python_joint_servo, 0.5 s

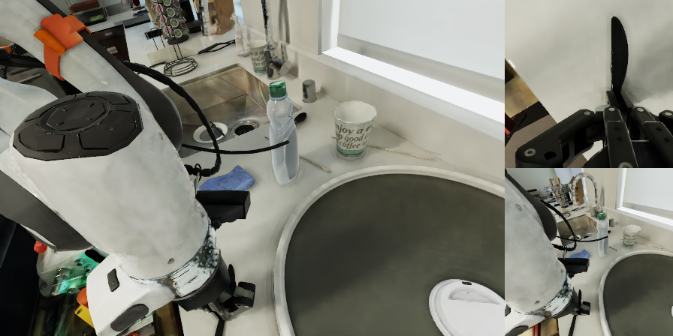R joints -36 -9 -19 -157 -6 149 74, 227 -318 13, -1 0 -100, 83 -56 -1, 8. Camera 283 -482 415, 20 71 -67, 89 -41 -18
arm.servo_j([-0.632, -0.151, -0.332, -2.746, -0.106, 2.605, 1.284])
arm.gripper.move(0.008)

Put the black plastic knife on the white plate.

arm.servo_j([-0.628, -0.187, -0.334, -2.741, -0.122, 2.567, 1.291])
arm.gripper.move(0.000)
